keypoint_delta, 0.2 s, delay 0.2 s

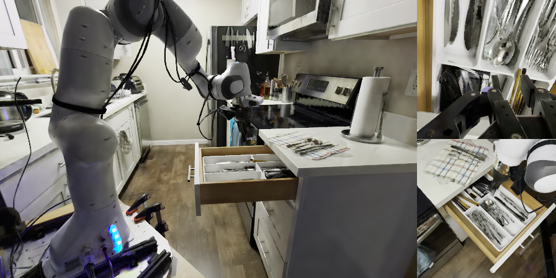R 172 335 884, 16 99 6, -26 -2 97, 30. Camera 361, -1 34 94, 100 1 0

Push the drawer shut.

R431505491497500498505501490
